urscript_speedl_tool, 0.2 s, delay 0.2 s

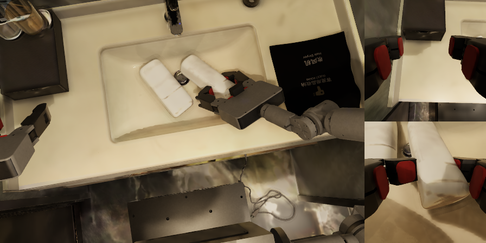R 106 1190 352, -45 76 47, 82 15 55, 21. L -429 885 179, -9 81 57, 99 0 16, 106. Camera 1536, 0 98 18, 100 0 0

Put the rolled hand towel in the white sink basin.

speedl(in_tool([0.000, 0.003, -0.001, -0.01, 0.00, 0.01]), a=5) # right
rq_move(227) # right
speedl(in_tool([0.000, 0.000, 0.000, 0.00, 0.00, 0.00]), a=5) # left
rq_move(0) # left
